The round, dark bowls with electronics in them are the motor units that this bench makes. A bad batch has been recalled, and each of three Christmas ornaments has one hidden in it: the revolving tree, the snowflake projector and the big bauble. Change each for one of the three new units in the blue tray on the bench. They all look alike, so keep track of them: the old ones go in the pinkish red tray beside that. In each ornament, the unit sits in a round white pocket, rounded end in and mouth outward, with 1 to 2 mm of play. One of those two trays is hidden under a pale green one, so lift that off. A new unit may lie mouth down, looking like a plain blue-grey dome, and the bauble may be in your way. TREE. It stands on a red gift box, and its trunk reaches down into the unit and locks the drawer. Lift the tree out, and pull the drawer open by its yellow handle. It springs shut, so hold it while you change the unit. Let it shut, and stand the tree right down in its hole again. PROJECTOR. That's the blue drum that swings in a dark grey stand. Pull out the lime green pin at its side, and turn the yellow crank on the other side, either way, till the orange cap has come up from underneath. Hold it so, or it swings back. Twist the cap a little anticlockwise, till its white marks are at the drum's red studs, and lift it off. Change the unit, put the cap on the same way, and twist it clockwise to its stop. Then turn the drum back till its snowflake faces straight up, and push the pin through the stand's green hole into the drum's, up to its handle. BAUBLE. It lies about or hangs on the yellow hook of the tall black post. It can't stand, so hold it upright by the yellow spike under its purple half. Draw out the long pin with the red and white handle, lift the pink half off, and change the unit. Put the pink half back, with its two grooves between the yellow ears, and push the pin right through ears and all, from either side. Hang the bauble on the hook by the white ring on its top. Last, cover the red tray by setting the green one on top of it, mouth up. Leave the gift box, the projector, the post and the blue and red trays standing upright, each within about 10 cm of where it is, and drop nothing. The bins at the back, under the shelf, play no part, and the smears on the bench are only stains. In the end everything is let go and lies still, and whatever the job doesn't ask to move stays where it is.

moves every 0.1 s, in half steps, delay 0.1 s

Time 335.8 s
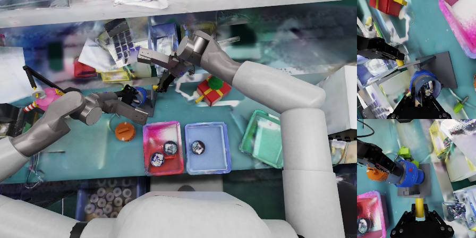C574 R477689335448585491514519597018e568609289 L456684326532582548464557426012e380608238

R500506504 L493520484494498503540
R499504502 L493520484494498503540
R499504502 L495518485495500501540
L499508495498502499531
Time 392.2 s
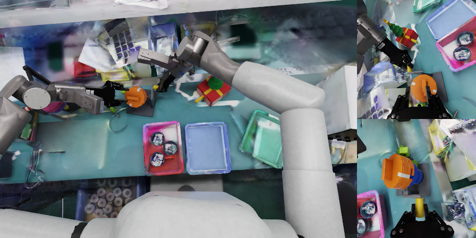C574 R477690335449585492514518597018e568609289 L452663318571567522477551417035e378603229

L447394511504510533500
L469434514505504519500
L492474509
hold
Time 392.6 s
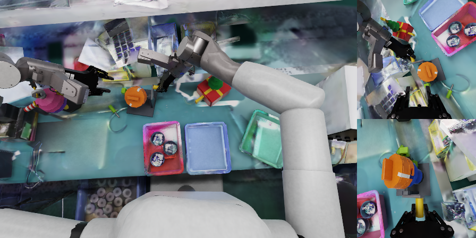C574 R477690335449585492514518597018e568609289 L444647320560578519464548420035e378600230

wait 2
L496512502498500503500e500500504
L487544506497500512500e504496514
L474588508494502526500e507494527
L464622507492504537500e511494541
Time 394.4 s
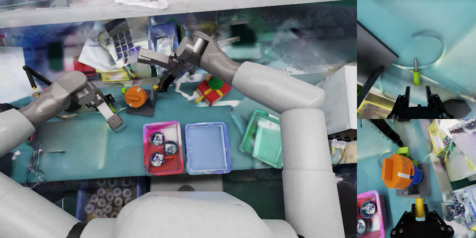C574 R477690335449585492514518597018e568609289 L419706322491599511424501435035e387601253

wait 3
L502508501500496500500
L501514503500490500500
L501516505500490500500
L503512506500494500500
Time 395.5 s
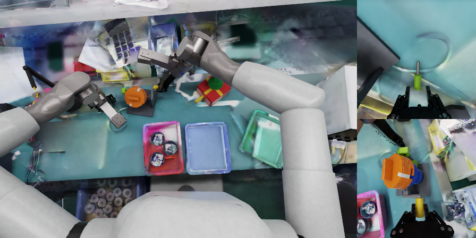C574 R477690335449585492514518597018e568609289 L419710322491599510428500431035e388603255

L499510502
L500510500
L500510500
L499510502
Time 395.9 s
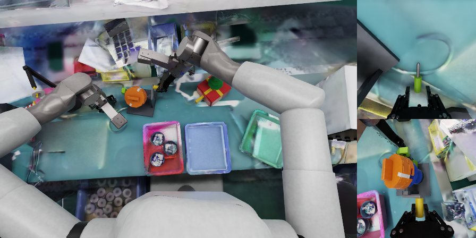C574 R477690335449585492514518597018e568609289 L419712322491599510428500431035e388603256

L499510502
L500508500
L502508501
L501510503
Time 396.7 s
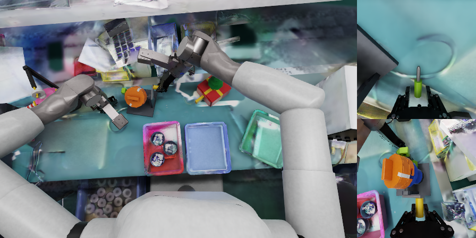C574 R477690335449585492514518597018e568609289 L419715322491599510428500431035e389604257

L499502502502500501465
L503502499500500500478
L502500501500500500485
L500500500500500500486
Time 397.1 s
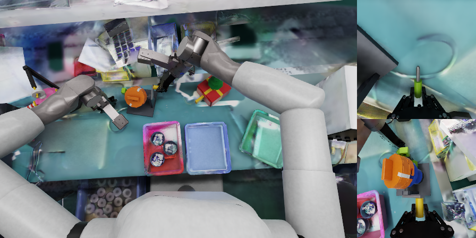C574 R477690335449585492514518597018e568609289 L419715322490599510428500431015e389604257

L500500500500500500486
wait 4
R499494495
R497488489
R497488489
R498490487
R497488485
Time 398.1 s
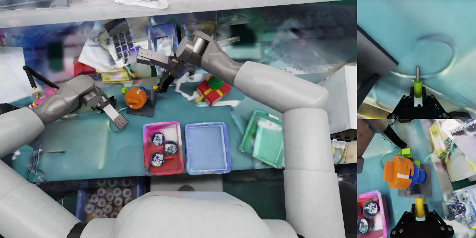C574 R477688334449585492514517597018e569608289 L419715322490599510428500431015e389604257

R498490487
R496492486
R497492485
R498494487
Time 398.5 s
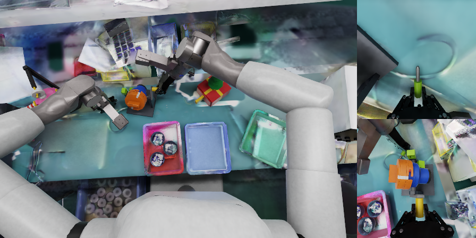C574 R476686331449585492514518597018e571607289 L419715322490599510428500431015e389604257

R496496486
R497496485
R498498487
R498500487
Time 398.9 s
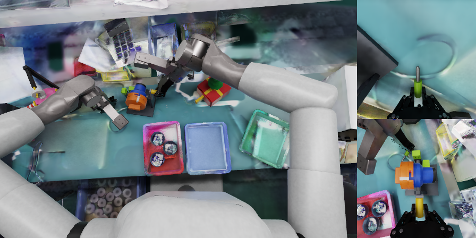C574 R476685328449585491514518597018e573606289 L419715322490599510428500431015e389604257

R498500487
R499500490
R500502493
R500502493
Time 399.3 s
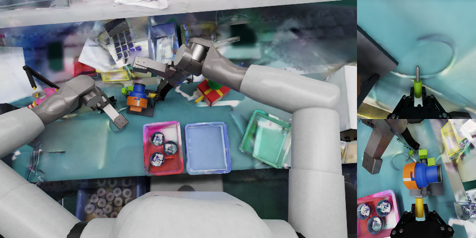C574 R475685323449585490513519597018e574607288 L419715322490599510428500431015e389604257

R499502497
R499502497
R499502497
R500500500
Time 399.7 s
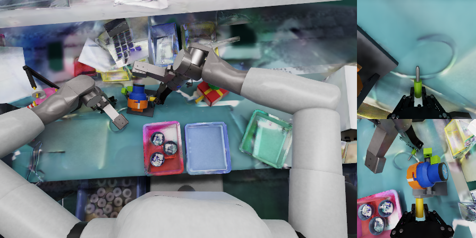C574 R474686320449585490513519597018e575607288 L419715322490599510428500431015e389604257

R501502498
R500504496
R500502496
R499504497
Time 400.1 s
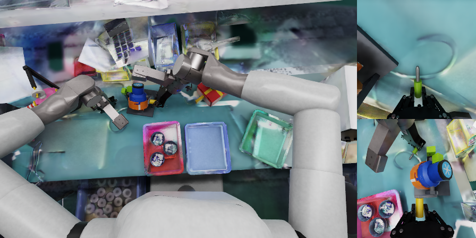C574 R474688318449585491513518598018e576609288 L419715322490599510428500431015e389604257

R499506495
R499506495
R500506496
R500506496
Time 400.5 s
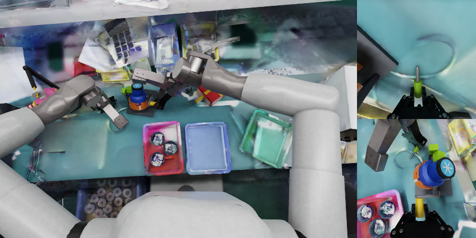C574 R474690317449586492513518598018e577610288 L419715322490599510428500431015e389604257

R500506496
R499506497
R499506497e501514498
R499508497
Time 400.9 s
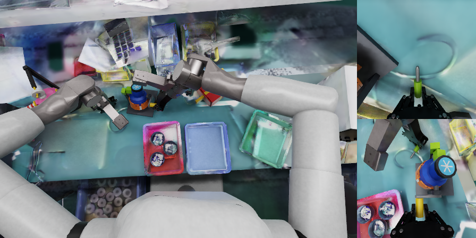C574 R474691316449586492514517598018e577611288 L419715322490599510428500431015e389604257

R499506497
R499504497
R501504498
R501506498
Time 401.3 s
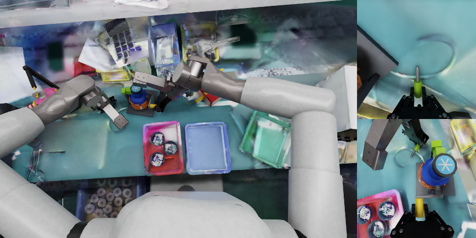C574 R474693316449585492514518597018e577613288 L419715322490599510428500431015e389604257

hold
R500504500
R500506500
R501508498
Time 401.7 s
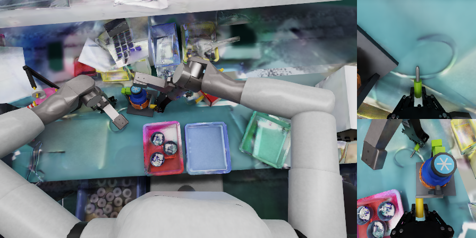C574 R474693315449585492514518597018e577613287 L419715322490599510428500431015e389604257

R500508500
R500508500
R500508500
R500506500
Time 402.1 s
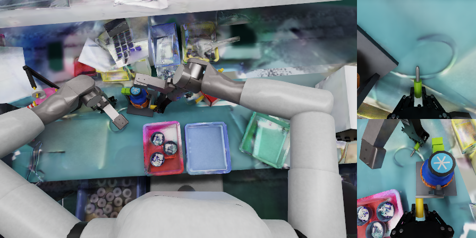C574 R474695315448585492514518597018e577614287 L419715322490599510428500431015e389604257

hold
hold
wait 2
L500480500
L500460500
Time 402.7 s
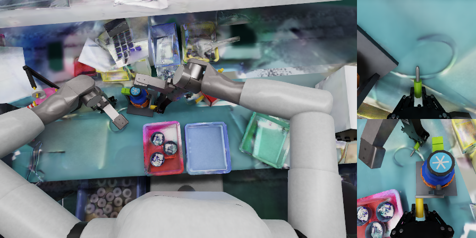C574 R474695315448585492514518597018e577614287 L419715322490599510428500431015e389604256

L500446507512492491490
L499442513521486484490
L494452515524482482490
L493462519527482481490
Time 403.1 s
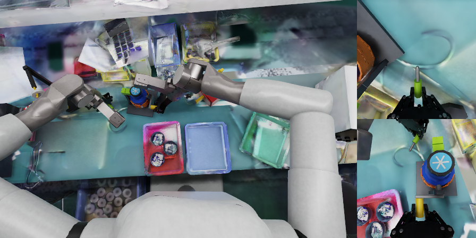C574 R474695315448585492514518597018e577614287 L418705324496598519433511426015e384602249

L492470518526480483490
L492470518524480482490
L493472519524482482490
L491474520524480482490
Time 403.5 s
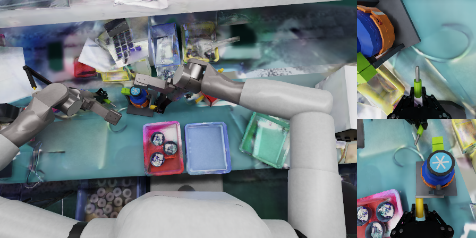C574 R474695315448585492514518597018e577614287 L417699328505593537447534422015e380604237

L492476518525480480490
L493480517524482482490
L494482515524482482490
L496482514524480482490
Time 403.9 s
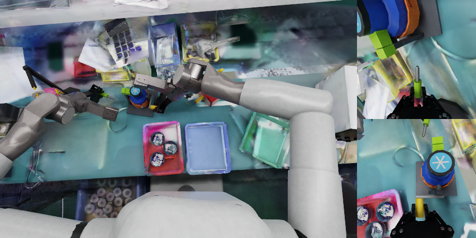C574 R474695315448585492514518597018e577614287 L415694333510583555463554425015e377605228

L498484511523480481490
L504488509523482481490
L508494502516486488490
L514502496508492493490
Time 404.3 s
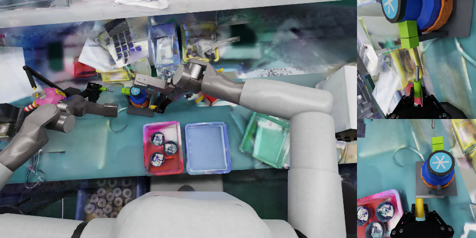C574 R474695315448585492514518597018e577614287 L415690337511570570481571432015e377607224

L518500497507496492490
L515500497506496494490
L514500496506494494490
L513500498505496496490
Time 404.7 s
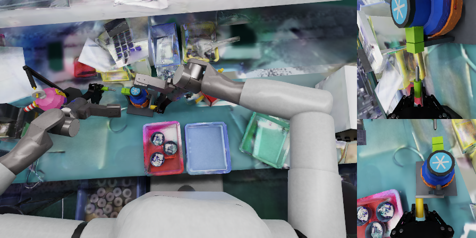C574 R474695315448585492514518597018e577614287 L418689337511566575488575436015e377607223

L513502498504498498490
L511502497
L512504495
L511502497
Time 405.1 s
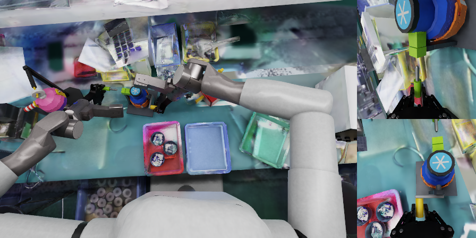C574 R474695315448585492514518597018e577614287 L419689337511564576490577437015e377607224

L511500497
L511500497
L511502497
L511502497
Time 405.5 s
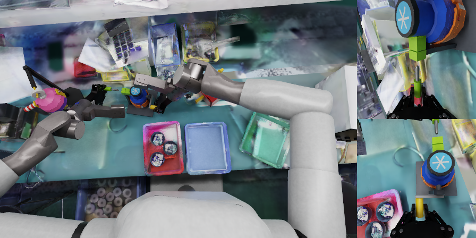C574 R474695315448585492514518597018e577614287 L421689336511564576490577437015e377607225

L511502497
L511502497
L511502497
L508502498
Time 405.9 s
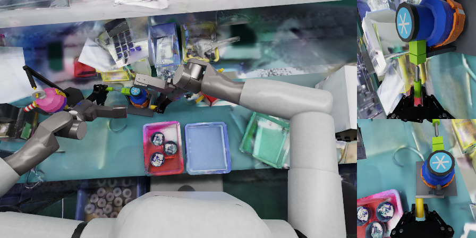C574 R474695315448585492514518597018e577614287 L422689336511564576490577437015e377607225

L505500499
L504500498
hold
hold
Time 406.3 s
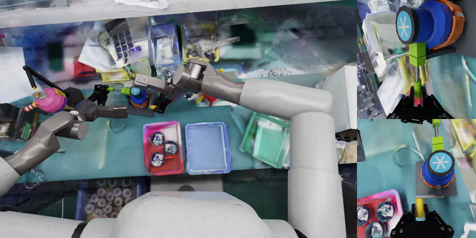C574 R474695315448585492514518597018e577614287 L423689336511564576490577437015e377607226

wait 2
L500502500
L498502499499500502490
L500502500
L504500500
L510500499
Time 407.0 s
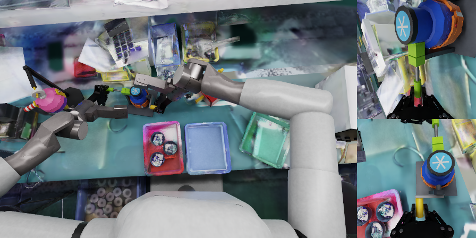C574 R474695315448585492514518597018e577614287 L423689336510564576490577437015e377607226

L510500499
L510500499
L508500498
L507500500
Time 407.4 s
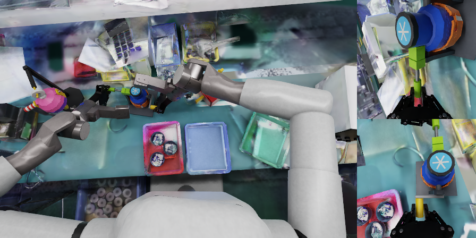C574 R474695315448585492514518597018e577614287 L425689336510564576490577437015e377607227

L507502500
L508502498
L508502498
L505500499
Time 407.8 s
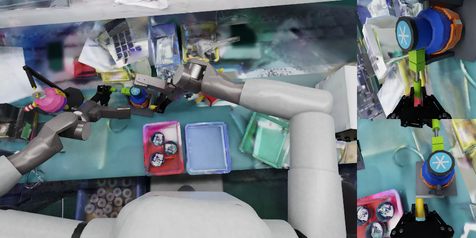C574 R474695315448585492514518597018e577614287 L426689335510564576490577437015e377607227

hold
hold
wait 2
L504500500
L507500500
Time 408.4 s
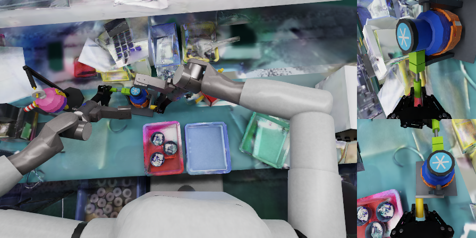C574 R474695315448585492514518597018e577614287 L427689335510564576490577437015e377607227

L508502498
L508502498
L510500499
L511500497
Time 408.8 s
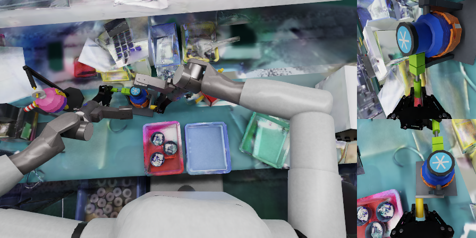C574 R474695315448585492514518597018e577614287 L428689335510564576490577437015e377607228

L511498497499504497490
L508498498
hold
L505500499
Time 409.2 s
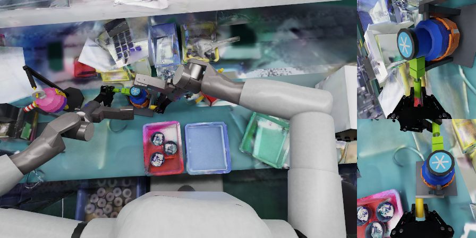C574 R474696315448585492514518597018e577615287 L429689335512564576489577437015e377607228

L508500498
L511500497500498500490
L513500498
L514498496
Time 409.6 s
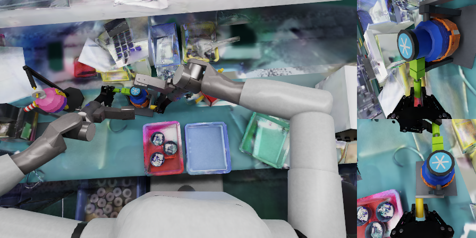C574 R474696315449585492514518597018e577615287 L430689335511564576490577437015e377607229

L511498497
L513500498
L514500499
L510498499
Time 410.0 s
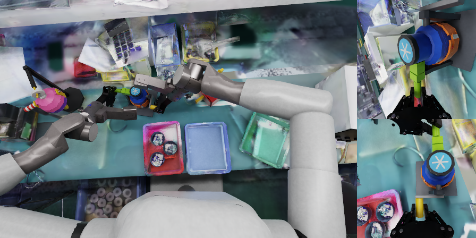C574 R474696315449585492514518597018e577615287 L432689334511564576490577437015e378607230

L504498500
L503498499
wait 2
L503500499500502500521
L503500499500502500521
L500500500500500500517
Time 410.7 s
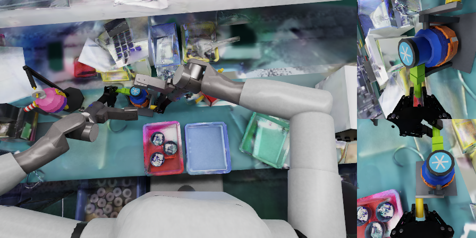C574 R474696315449585492514518597018e577615287 L433689334511564576490577437025e378607231

L495500501
hold
hold
hold
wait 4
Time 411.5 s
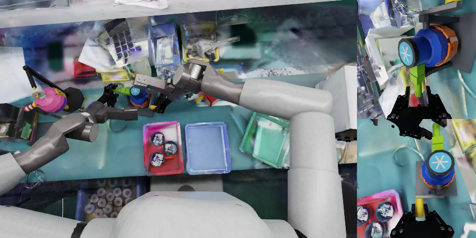C574 R474696315449585492514518597018e577615287 L433689334511564576490577437035e378607230

R500500500500500500519
R500500500500500500519
R500500500500500500516
R503500506501500498505
R503500506
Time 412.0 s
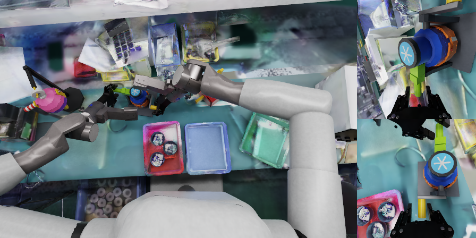C574 R473696314448585491513518597035e577615287 L433689334511564576490577437035e378607230

R503500506
R502500504
R502500504
hold
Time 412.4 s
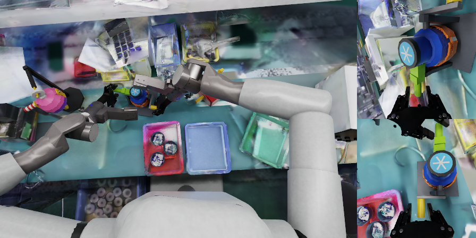C574 R473696315449585491513518598036e576614287 L433689334511564576490577437035e378607230

hold
hold
hold
R503494499 L501492491
R506488501 L499484481
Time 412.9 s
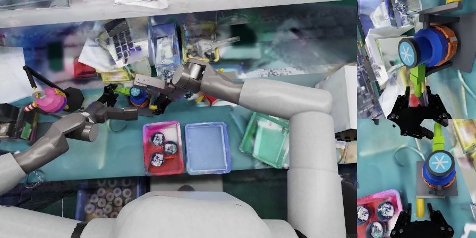C574 R474696315449586491513518598036e577614287 L433689334511564576490577437035e378607230

R508486502 L500480477
R506484501 L497480477
R504486500 L499482481
R504488500 L499478490
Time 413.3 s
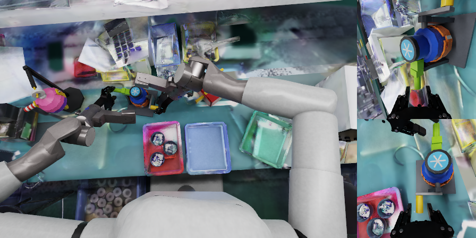C574 R475693315449586491513518598036e578613287 L432686330511564576490577436035e377607224

R504488500 L498472496
R503488499 L495468501
R503488499 L495466501
R503490499 L495466501
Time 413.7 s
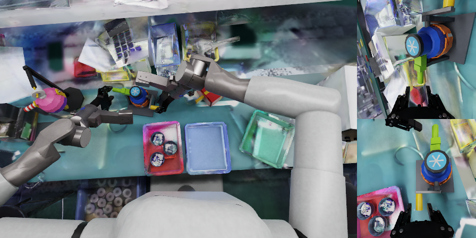C574 R476692316449586491513518598036e579612287 L431681328511565575490576436035e376607219

R504490500 L496466500
R503488499 L496468500
R503490499 L497472501
R511450497 L474448497493502492535
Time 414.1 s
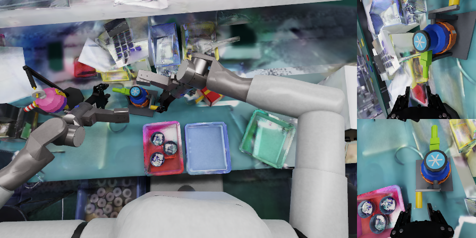C574 R477690316449586491513518598036e580611287 L429676328511565575490576436035e376607215

R521410496 L449422491485504482535
R537392503500504500500 L418406498488502481523
R557402501497506498500 L409414498488502481506
R574414499495506497500 L405422496485500482500
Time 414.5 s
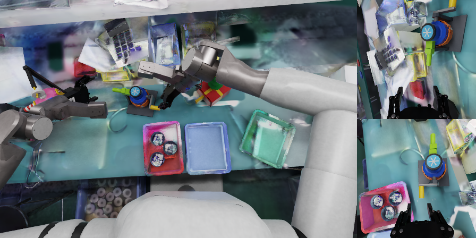C574 R484674315450586490515520597036e587602285 L420663325523572566495568427069e377610204

R581422501497506498500 L405422493485500482500
R555448502498506499500e540450475 L442450501493500489500
R527472502e516460484 L474478508
R519486499 L503496502
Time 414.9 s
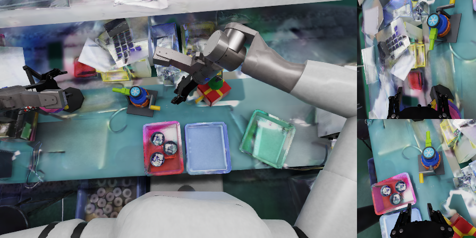C574 R496662314451586489519522596036e597594280 L405652323530575559501562422069e378611203

R514488499499500497500 L503498502
R513490498
R512492500
R510492499e505478491
